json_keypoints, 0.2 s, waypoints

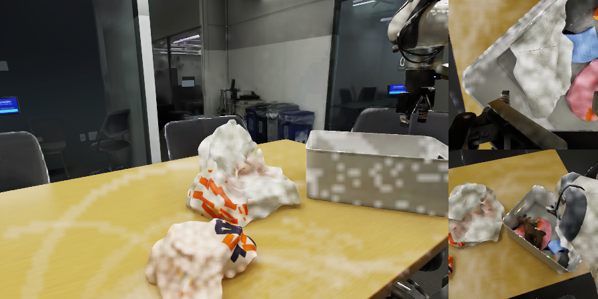R 474 -331 207, 0 -7 -100, -1 100 -7, 88. Camera 23 558 360, 85 -45 -26, -47 -88 -1
{"arm": {"points": [473.3, -323.1, 327.0, 474.6, -384.8, 210.8, 473.0, -277.3, 203.7]}}

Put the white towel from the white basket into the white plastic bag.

{"arm": {"points": [475.7, -324.5, 316.2, 476.6, -386.0, 200.0, 475.1, -278.5, 193.0]}}
